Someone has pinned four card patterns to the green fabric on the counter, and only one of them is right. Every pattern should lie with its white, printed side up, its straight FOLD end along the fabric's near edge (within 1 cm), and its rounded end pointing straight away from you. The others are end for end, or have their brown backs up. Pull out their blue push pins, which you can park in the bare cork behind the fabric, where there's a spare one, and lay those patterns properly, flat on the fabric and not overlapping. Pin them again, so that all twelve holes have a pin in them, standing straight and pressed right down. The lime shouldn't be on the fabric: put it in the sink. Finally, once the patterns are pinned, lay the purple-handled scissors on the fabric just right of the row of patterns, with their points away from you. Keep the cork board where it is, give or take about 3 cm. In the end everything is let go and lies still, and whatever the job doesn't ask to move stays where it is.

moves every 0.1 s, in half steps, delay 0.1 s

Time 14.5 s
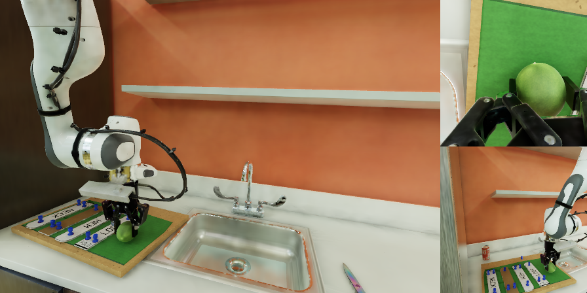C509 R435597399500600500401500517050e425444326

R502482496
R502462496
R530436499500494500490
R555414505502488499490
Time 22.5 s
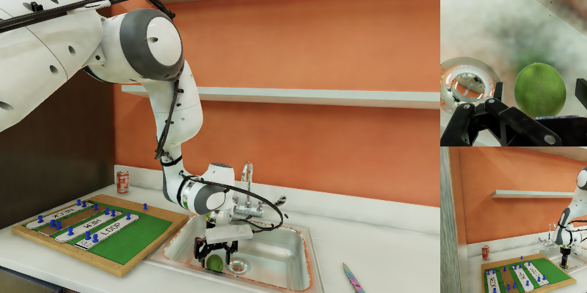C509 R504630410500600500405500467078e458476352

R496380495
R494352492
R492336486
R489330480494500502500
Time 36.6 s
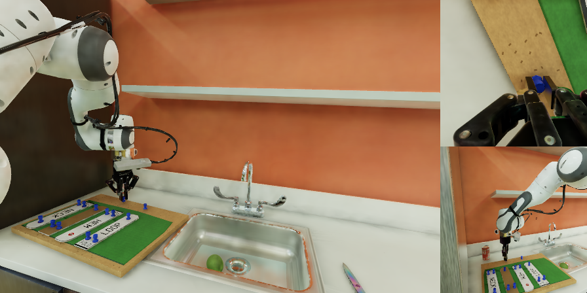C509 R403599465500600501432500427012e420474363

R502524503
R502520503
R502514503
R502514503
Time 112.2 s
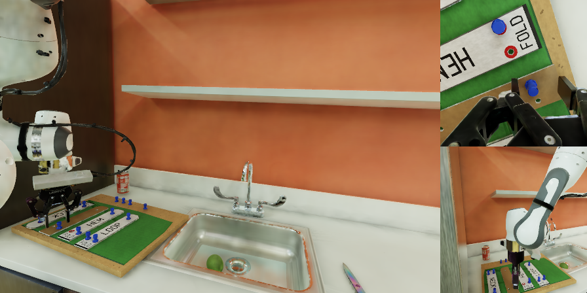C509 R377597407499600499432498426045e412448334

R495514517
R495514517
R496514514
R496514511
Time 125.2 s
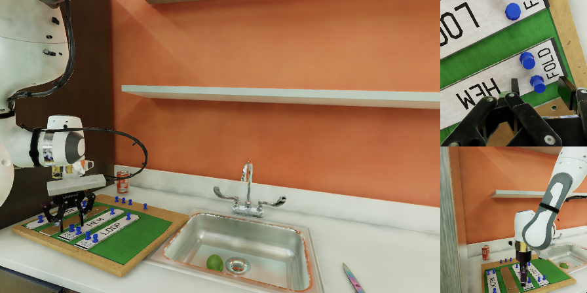C509 R388599407500600501431501428046e415448334

R500474500
R497454502
R493444501499484498500
R489442496496470498500
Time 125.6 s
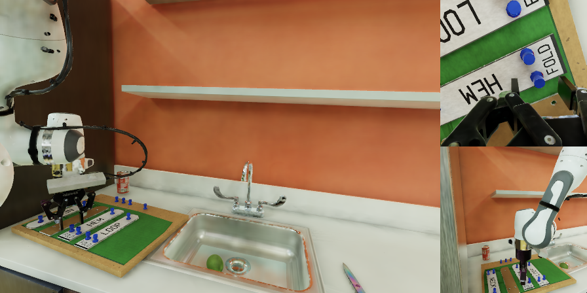C509 R388595408499600503432502427046e415447331

R488458489495458497521
R487474487495450497521
R487488487495446497519
R486498486493446498510
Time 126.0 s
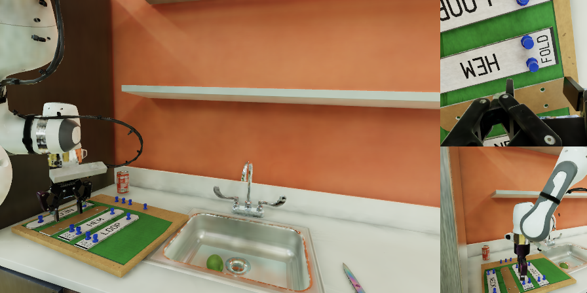C509 R385590408499600503450503414064e415445327

R486500486493444498500
R486500488493444498500
R486500488495444497500
R484500490495444497500
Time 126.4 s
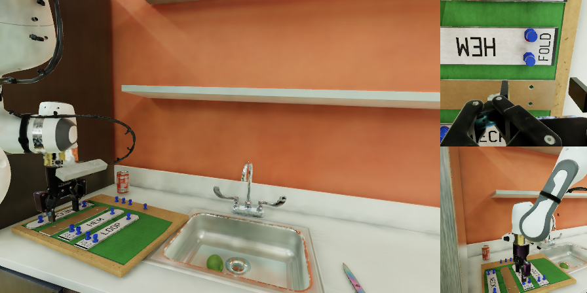C509 R383590406499600503476503403067e414444327

R484500490495444497500
R485500491495442497500
R487502493493442495500
R488502494493442495500
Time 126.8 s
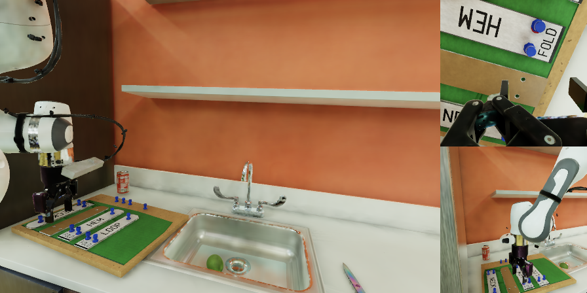C509 R380590405498600503500503400067e414444327

R486502496495442494500
R486502498496442495500
R487502500496442495500
R487502500496442495500
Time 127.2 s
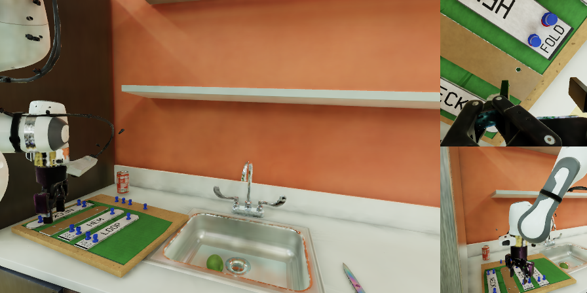C509 R377590404498600502531503405067e414444326

R487502500495442494500
R486504501495440494500
R484504502495440494500
R484504505496440495500
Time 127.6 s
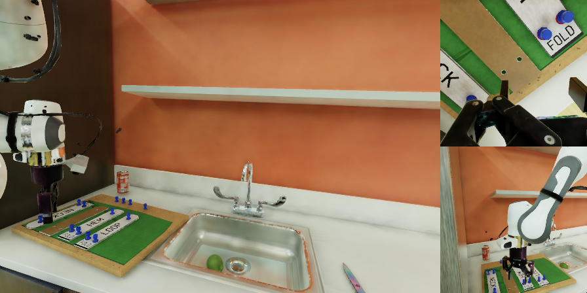C509 R375590403498600502553503415067e414444326

R484504505496442495500
R484504505496442495500
R482506507496442495500
R482506507496440495500
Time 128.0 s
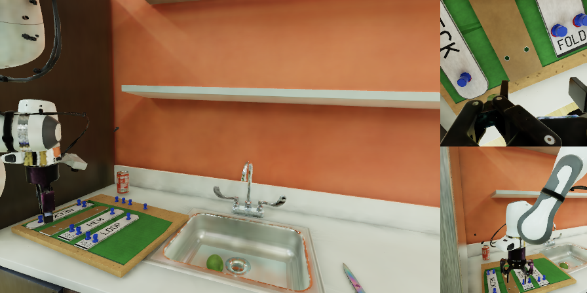C509 R372589402499600503577503436067e414444326

R482508507496446495500
R485510507495450497500
R489526509495464497500
R494542512495474497500
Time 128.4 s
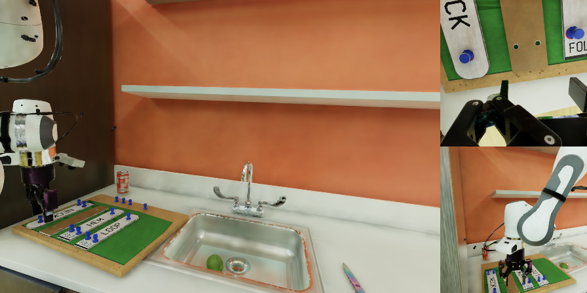C509 R370590401499600503590502457067e414445327

R497540512495484497500
R497544515496490498500
R498542520497494500500
R497542522
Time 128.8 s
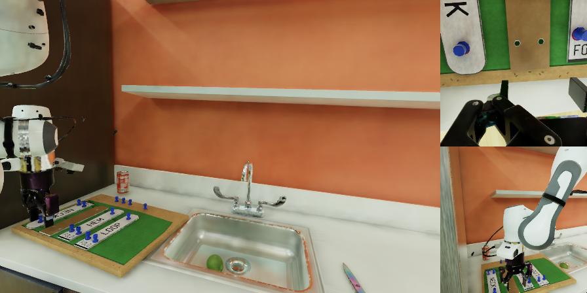C509 R371594400500600501593500462067e415446331

R496538521
R492536519
R491534517
R489528519
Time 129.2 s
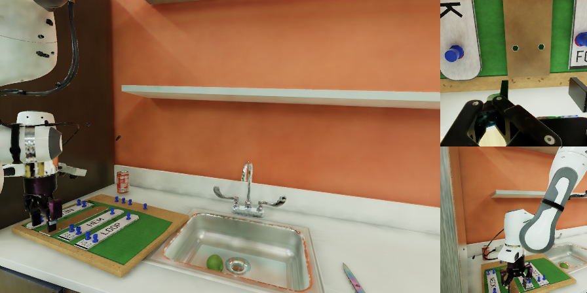C509 R372598401499600500593501463067e415448335

R488528517
R488528517
R488524517
R488520517
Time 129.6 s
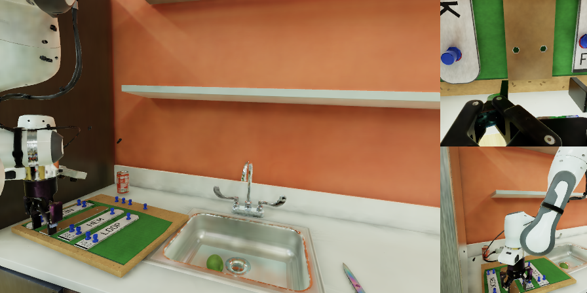C509 R372600401499600500593501463067e415449337

R489516519
R491514517
R491512515
R495510509
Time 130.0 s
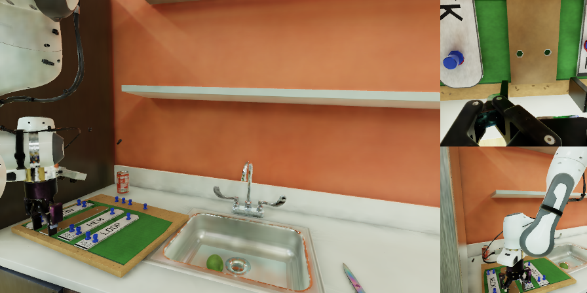C509 R371601402500600500593500463067e415451339

R497506505
hold
hold
R502496499
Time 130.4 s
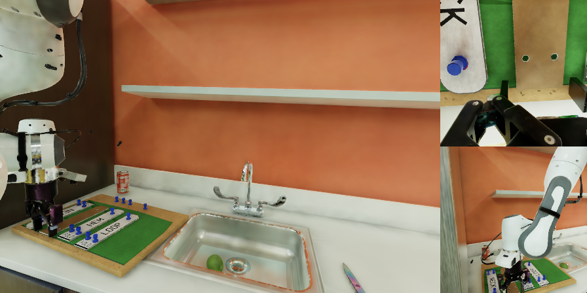C509 R370603403500600500593500463067e415452340

R502496499
R503496498
R503496498
R503496498
R503496498
R503496498
R503496498
R503496498
R502496496
R502496496502500499460
R502498496499500498460
R502498496499500498460
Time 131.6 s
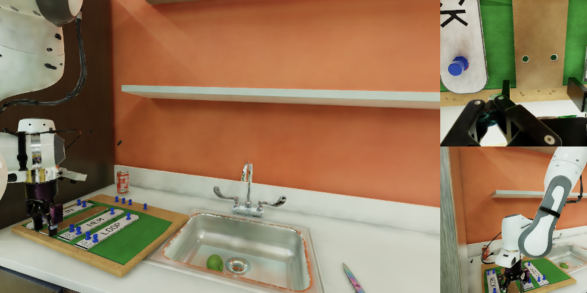C509 R370602403500600501593500463059e415452340

R500500497500500500460
R500500497500500500460
R499500498500500500460
R499500498500500500460
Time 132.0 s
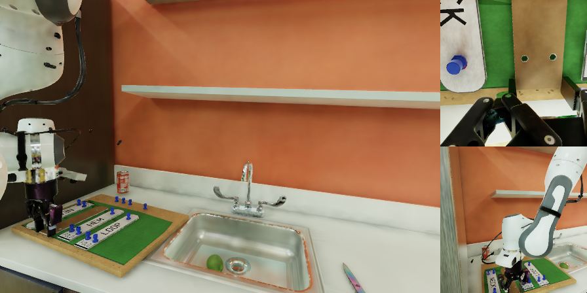C509 R371602403500600501593500463051e415451339

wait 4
R490500485
R485498468
R478498453
R476498448
R478498451
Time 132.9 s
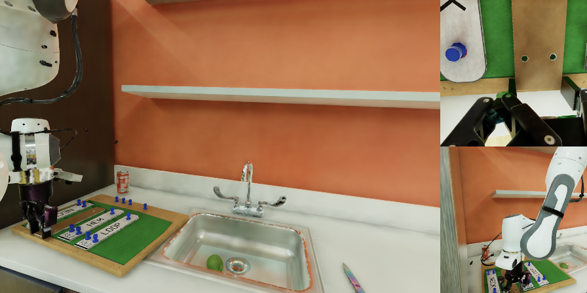C509 R368602398500600500593500463051e414450338

R487498467
R491498476
R493500482
R493500485
